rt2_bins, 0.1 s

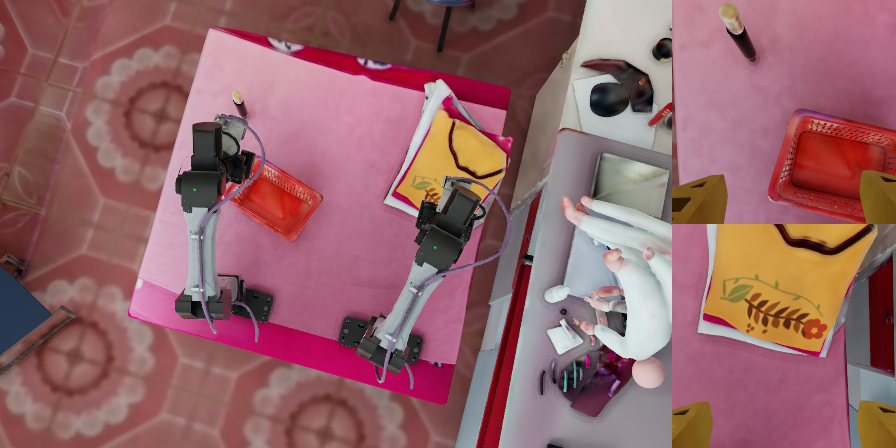R 281 -243 298, 47 -4 -88, 0 -100 4, 61. L 286 233 313, 54 -2 -84, -4 -100 0, 56. Camera -100 -104 1957, 18 5 -98, 27 -96 0

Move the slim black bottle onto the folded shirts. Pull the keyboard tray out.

0 130 120 123 116 128 127 90 139 131 125 127 118 119 104
